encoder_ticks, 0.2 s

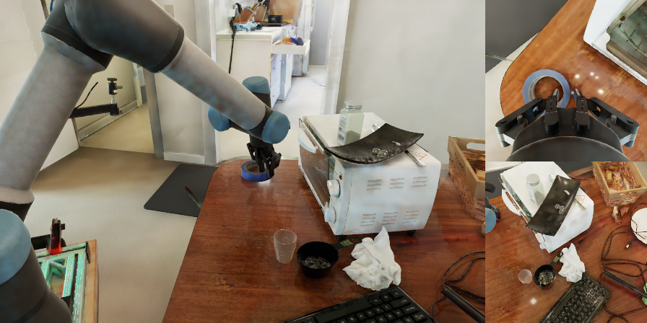R joints -158 -50 90 -138 -90 2, 614 385 35, 15 5 -99, 34 -94 0, 34. Camera 231 -472 542, 30 84 -45, 94 -34 -1
245,1474,3068,472,1021,2067,34

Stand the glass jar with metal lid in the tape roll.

233,1396,3064,554,1019,2077,75
